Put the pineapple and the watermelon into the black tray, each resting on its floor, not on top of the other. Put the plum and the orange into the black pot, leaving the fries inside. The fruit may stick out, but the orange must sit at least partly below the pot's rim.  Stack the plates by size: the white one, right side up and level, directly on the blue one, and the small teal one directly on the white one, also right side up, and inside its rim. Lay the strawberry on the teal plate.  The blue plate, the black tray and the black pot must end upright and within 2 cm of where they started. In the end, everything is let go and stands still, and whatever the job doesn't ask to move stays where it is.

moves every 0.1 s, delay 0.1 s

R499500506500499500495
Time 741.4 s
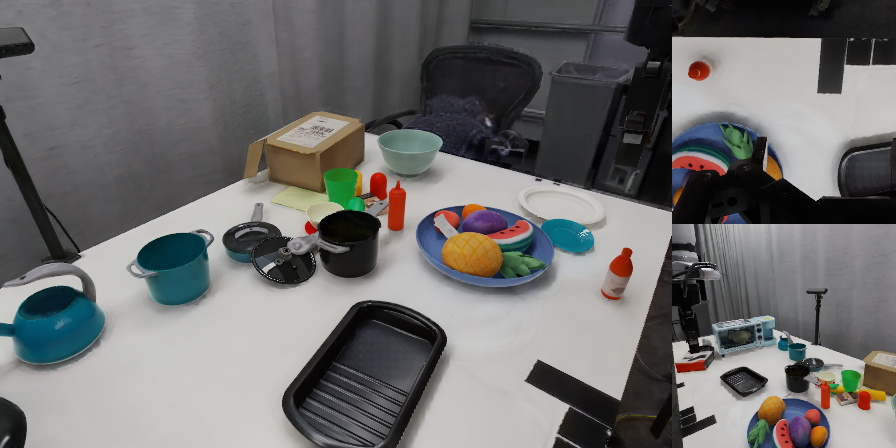C532 R582553361501600492437495423088e671464291

R498500513500498500495
R496500530501496500500
R494500548502494500500
R491499572502491500500
R488499589502488500500
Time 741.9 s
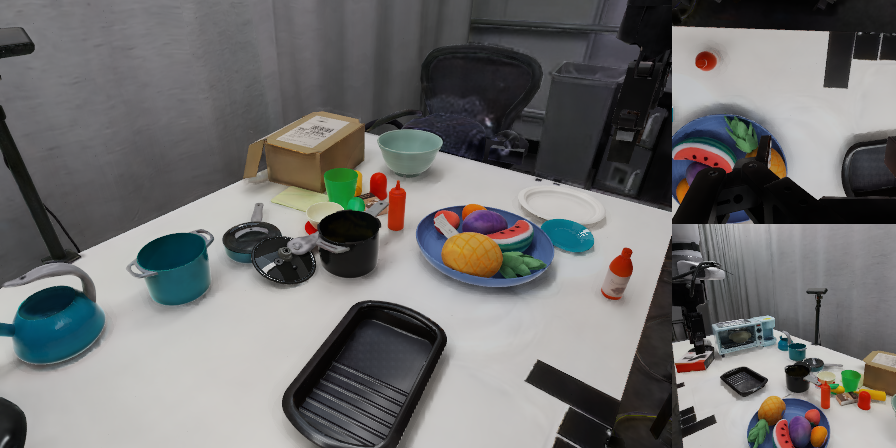C532 R581553367501600494439495421083e669463294

R485502601502487499500
R483506608502486499500
R480518609502486499500
R479528610503486498500
R481544600503487498500
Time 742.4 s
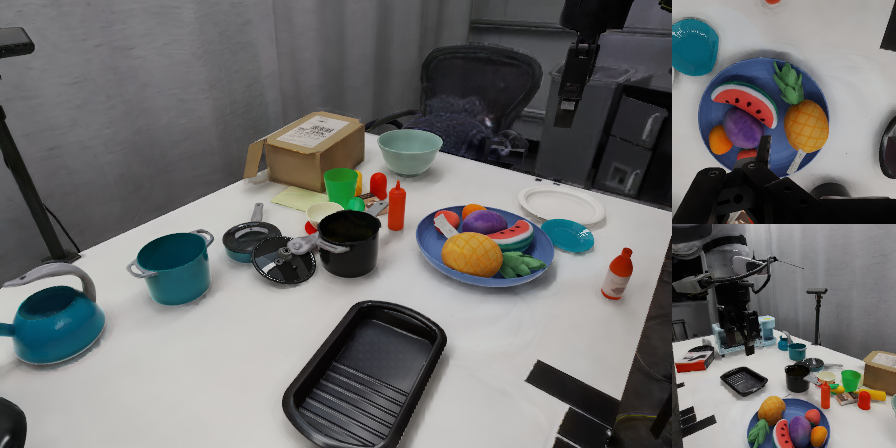C532 R578555399499600497452497412083e653461311

R482555590502488499500
R484561573501490499500
R485561560500492500500
R487555543500494501500
R489549530500496502500
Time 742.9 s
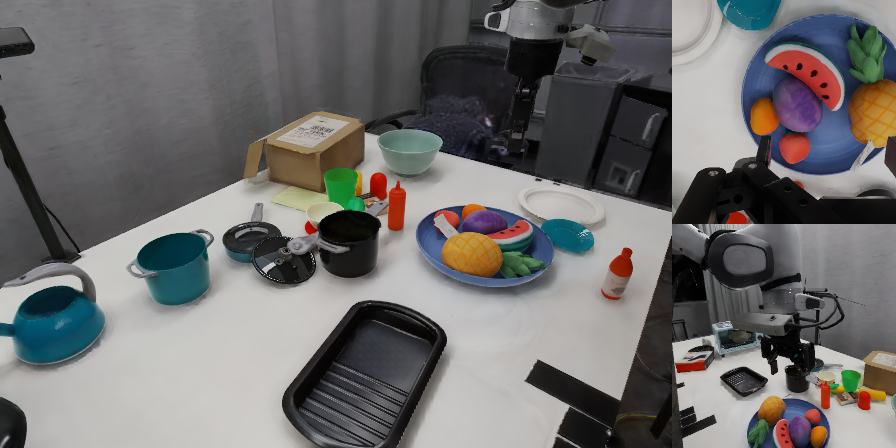C532 R574578427502600500463500407083e634467332

R491540520500497502500
R493534513
R493526510
R494522508
R495516506
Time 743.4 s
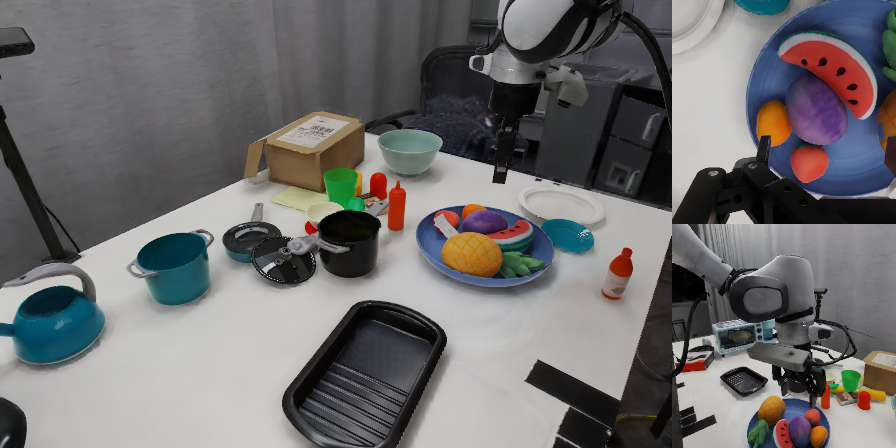C532 R573591430502600500465500406083e628472339

R496511504
R497506503
R498502501
R498501501
R498500501
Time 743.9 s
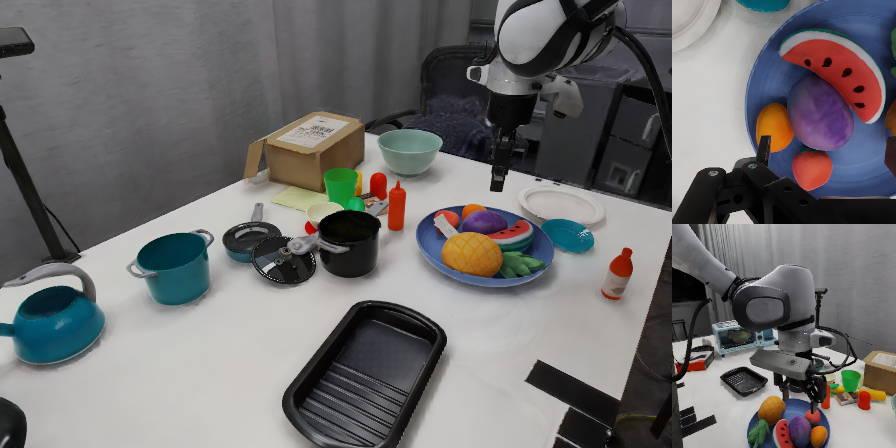C532 R573594431503600500465501406083e626473340

R498500501
R498500501
R498500501
R498500501
hold
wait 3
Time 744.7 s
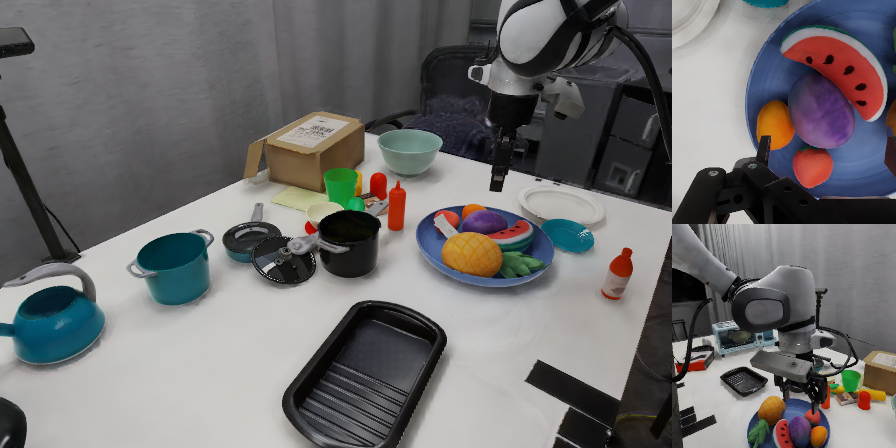C532 R573595431500600500466500406083e627473341

hold
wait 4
R498504498500503500500
R495508497500506500500
R494521497500506500500
R493533498501506499500
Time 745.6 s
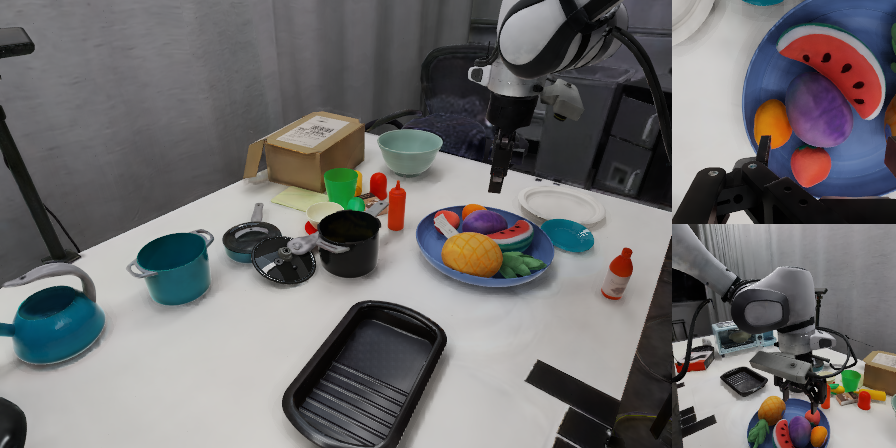C532 R572595431500600500464499407083e626473341

R495544500501505499500
R496550501500504499500
R496548502500503499500
R497543503500503499500
R497534504
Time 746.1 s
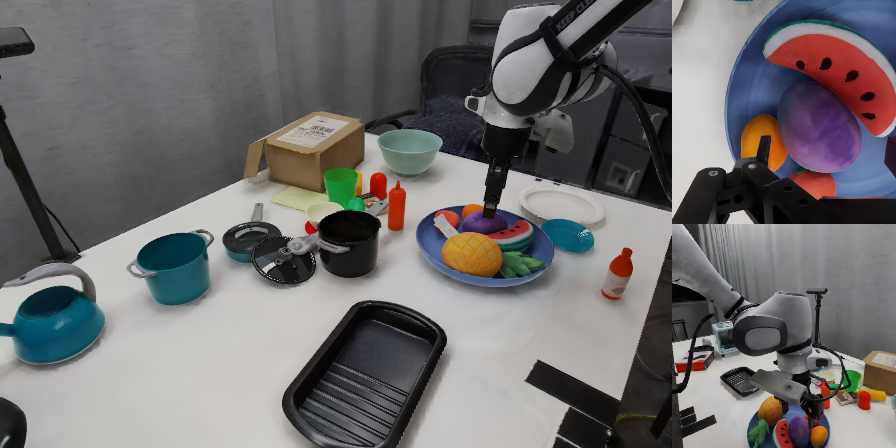C532 R572609429499600500462500408083e623477345

R497528504
R497520504
R497515503
R498510502
R499507501
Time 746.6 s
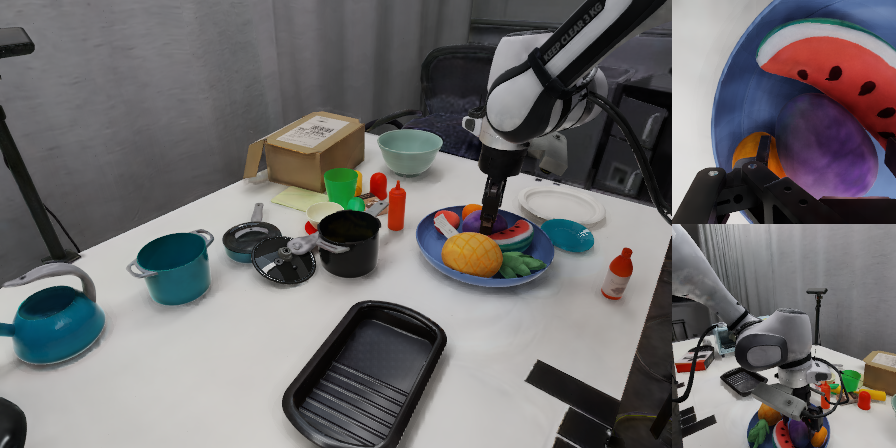C532 R572617429500600500461500408083e620480348

R499505501
R499505501
R499505501
R499505501
R499504501
R499504501
R498503501
